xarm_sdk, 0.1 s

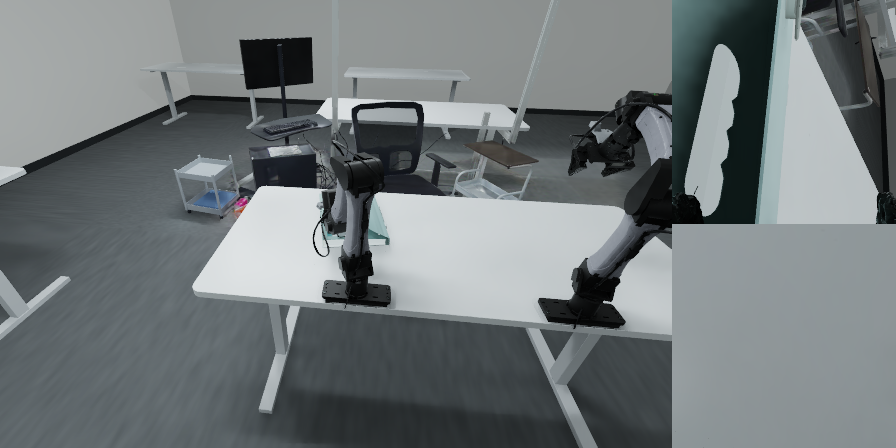R 277 -348 316, 48 2 -88, 3 -100 0, 94. L 339 346 98, 91 -31 -28, 14 -41 90, 51. Camera -690 295 715, 83 9 -55, 11 -99 0
right.set_servo_cartesian([276.7, -347.9, 316.3, -179.7, -28.5, 1.5])
right.set_gripper_position(850)
left.set_servo_cartesian([338.7, 345.6, 98.2, 107.4, -19.1, 65.0])
left.set_gripper_position(462)

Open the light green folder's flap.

right.set_servo_cartesian([276.7, -347.8, 316.4, -179.7, -28.5, 1.5])
left.set_servo_cartesian([350.4, 347.6, 111.8, 106.6, -22.9, 65.9])
left.set_gripper_position(359)
